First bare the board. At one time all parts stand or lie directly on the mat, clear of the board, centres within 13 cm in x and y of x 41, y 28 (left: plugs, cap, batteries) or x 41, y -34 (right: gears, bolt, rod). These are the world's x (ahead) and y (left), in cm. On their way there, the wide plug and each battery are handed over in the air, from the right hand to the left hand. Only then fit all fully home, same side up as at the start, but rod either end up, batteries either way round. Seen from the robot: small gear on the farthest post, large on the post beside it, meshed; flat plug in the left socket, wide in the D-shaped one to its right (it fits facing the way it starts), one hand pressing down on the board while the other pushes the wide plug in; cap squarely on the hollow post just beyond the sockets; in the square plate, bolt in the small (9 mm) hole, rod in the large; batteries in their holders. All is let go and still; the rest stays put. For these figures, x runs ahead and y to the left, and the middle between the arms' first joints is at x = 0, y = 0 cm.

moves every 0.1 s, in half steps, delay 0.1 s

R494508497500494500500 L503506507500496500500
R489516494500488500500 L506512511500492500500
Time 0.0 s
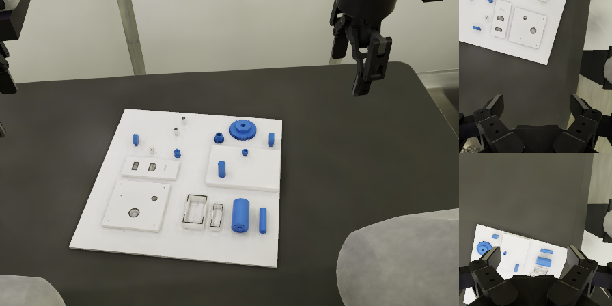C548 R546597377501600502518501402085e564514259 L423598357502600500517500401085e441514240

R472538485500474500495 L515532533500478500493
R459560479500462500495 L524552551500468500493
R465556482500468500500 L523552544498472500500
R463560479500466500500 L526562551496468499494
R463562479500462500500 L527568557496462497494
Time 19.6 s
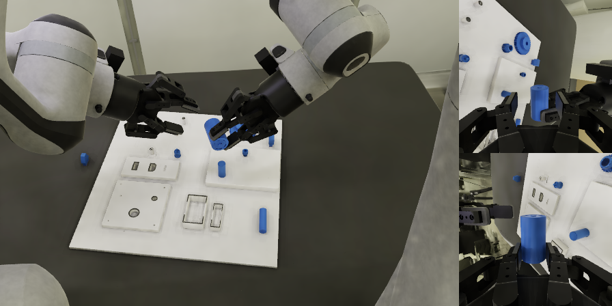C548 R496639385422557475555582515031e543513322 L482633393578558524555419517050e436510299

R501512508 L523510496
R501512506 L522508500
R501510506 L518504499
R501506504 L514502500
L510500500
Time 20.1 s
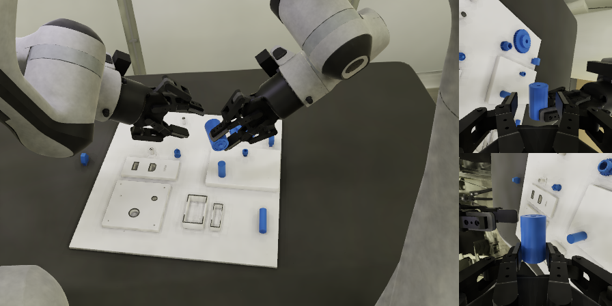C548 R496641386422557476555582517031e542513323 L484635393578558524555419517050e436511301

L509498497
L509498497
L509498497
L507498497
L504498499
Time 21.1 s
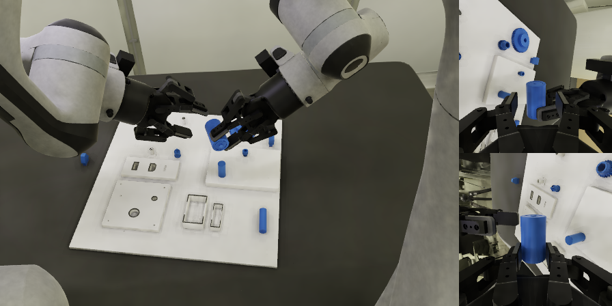C548 R497641386422557476555582517031e541514324 L486635393578558524555418516050e436511302

hold
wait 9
L506504499
L512508502
L518512503
L523518506
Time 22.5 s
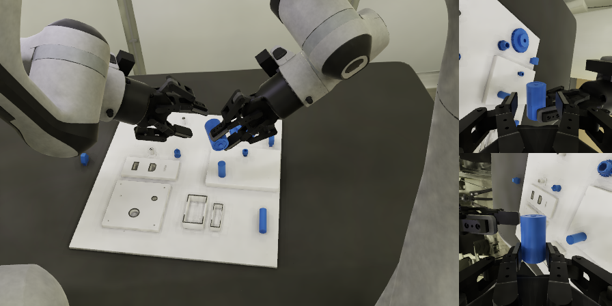C548 R496641386421557476554582517031e542514323 L486635393578558524555418516050e436511302

L525522508
L524528512
L520524514
L518524515
L517524517
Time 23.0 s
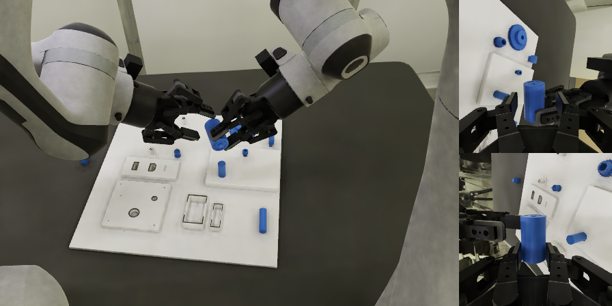C548 R496641386421557476554582517031e542513323 L489637393579557524555418516050e436511303

L517522517
L519524517
L521524518
L520522516
L514520515
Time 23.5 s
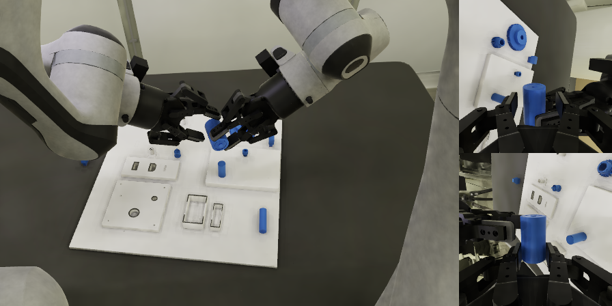C548 R496641386421557476554582517031e542513323 L492639394579557524555418516050e436512306

L510518514
L506516513
L506514513
L506512511
L507510509
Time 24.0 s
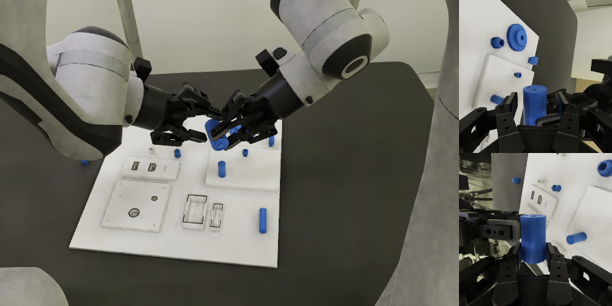C548 R496641386421557476554582517031e542513323 L493640394578557524555418516050e436513307

L503508507
L501506504
L498502502
hold
L496498499
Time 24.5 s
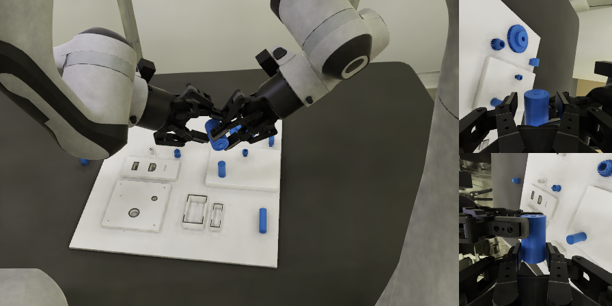C548 R496641386421557476554582517031e542513323 L494641395578558524555418516050e436514309

L498498500
hold
hold
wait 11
L498496500500500500460
L498496500500500500460
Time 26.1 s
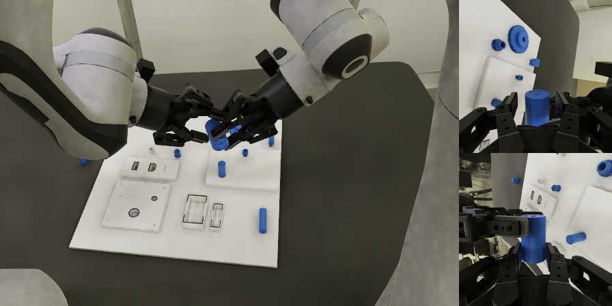C548 R497641386421557476555582517031e542513323 L493641395578558524555418516048e436514309

L498498498500500500460
L500498498500500500464
L501500496500500500469
L501500496498500500469
L501500496498500500469
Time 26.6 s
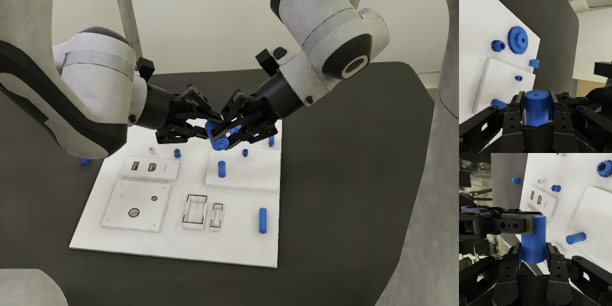C548 R497641386422557476555582517031e542513323 L493641396578558524556418516031e436514309

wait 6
R498500500500500500516
R498500500500500500516
R498500500500500500516
R498500500500500500509
R513490504
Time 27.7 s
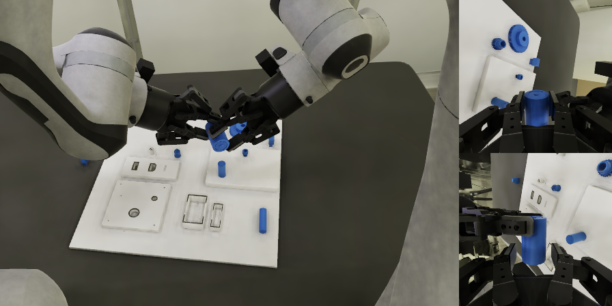C548 R497641386422557476555582517046e542513323 L493641395578558524555419517031e436514309

R529478509
R555462513501502496500
R572448518501504496500
R558454516
R544470493502510486500 L492500501502502502490
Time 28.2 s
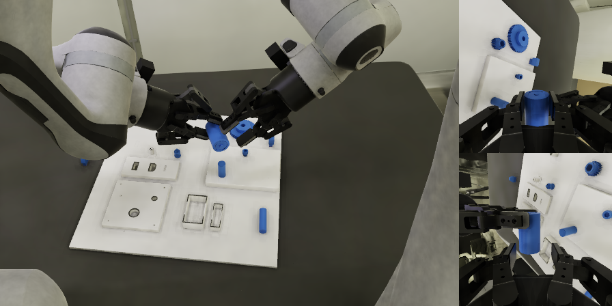C548 R503637387424560476557580517047e547512321 L493641395578558524555419517031e436514308

R532494469505512470500 L484502499
R522510443505514460500 L457502493500506512490
R510510427507516459500 L434504485499508518490
R502506427506516465494 L412504479498510524490
R503504434507516469494 L400502477497508528490
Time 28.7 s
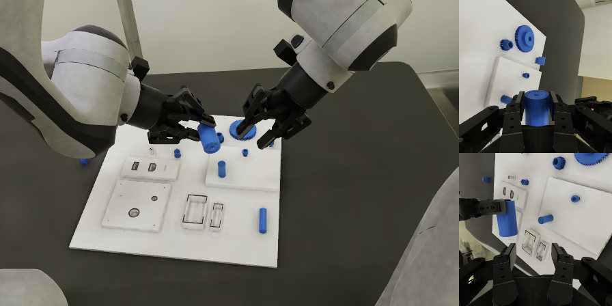C548 R511639383439577482576564514046e561508310 L488642394576562521560422515031e436513307

R508506442507514473500 L397502474497508530490
R511506459505510481500 L422500479498506522490
R516510464503510480500 L424502479500506524490
R520512465504512476500 L421504478500508526490
R523516461503512470500 L409508476499508528490
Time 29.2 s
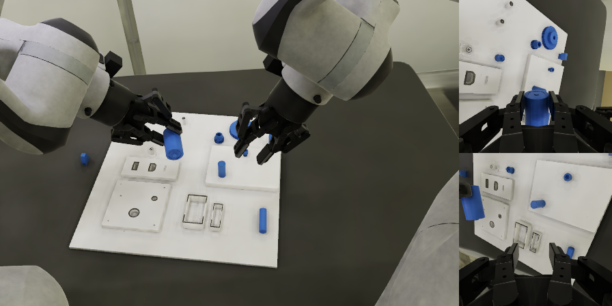C548 R510640374451587489586550510041e571507300 L472642390567573515572432513031e435511301

R518514467504510476500 L423506485500506524490
R516514464504510476500 L420506484500506524490
R521516463504512474500 L416506484499506528490
R523518459503514470500 L404506482501508531490
R520516467502512476500 L421504487502506525490
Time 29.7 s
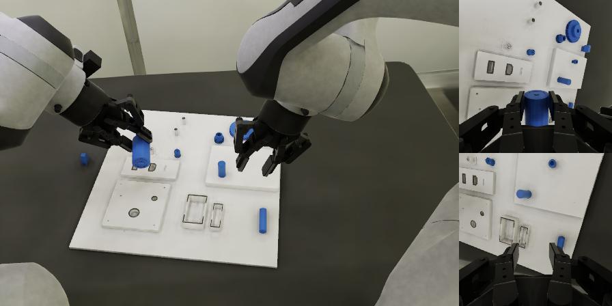C548 R512642369466594494594534506041e571507294 L457642386556582510582443509031e435509297

R522518465504510476494 L419504486502506525490
R524520466504512474494 L416506484501508529490
R527522462503512470500 L406508482501508531490
R522518467502510476500 L423506489502506525490
R521528469502510476500 L421504489502506525490
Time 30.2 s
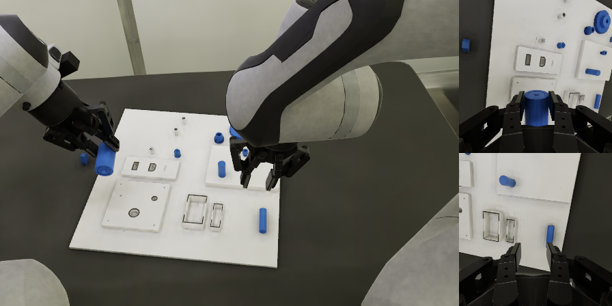C548 R514644362482598497598518501035e568507289 L442643382544590505590456505031e434508293

R523540470502512476500 L415504488502508527490
R526550468502512474500 L405506486503510531490
R522548475502510478500 L422504491504506525490
R519554483501506484500 L422504491504506525490
R515558492500504488500 L417504488504508527490
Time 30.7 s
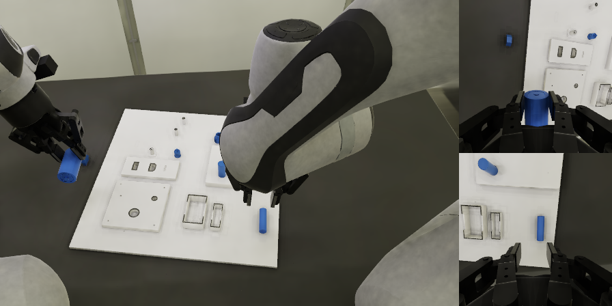C548 R515649357495600501600505496035e564506287 L427644378530595502595470500031e433508291

R515566496498504489500 L407504486503510531490
R513558496497504491500 L424504491502508525490
R513556498495504493500 L422506493502508525490
R510554500497502495500 L418508492504510527490
R508554501 L408512490503510529490
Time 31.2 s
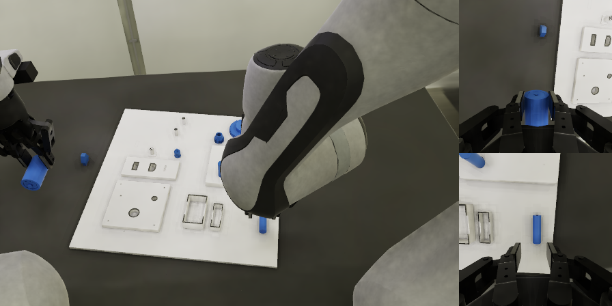C548 R516657355499600502600501495035e557506295 L412644374516599499599484495031e432507289

R508544501 L432510494505508521490
R508534501 L441532498505506517490
R506524501 L449554501505506517490
R505518505 L462572506504506513490
R505514505 L478584510503504509490
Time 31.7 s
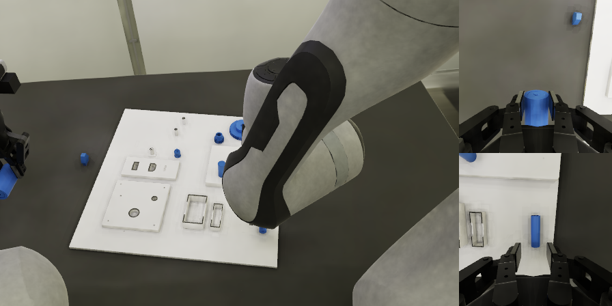C548 R517661355499600502600501495035e553506301 L400647371502600499600497491031e430508290

R505514505 L489586514
R504512503 L495580519
R502510502 L495564519
R500506502 L494554521
L494544523
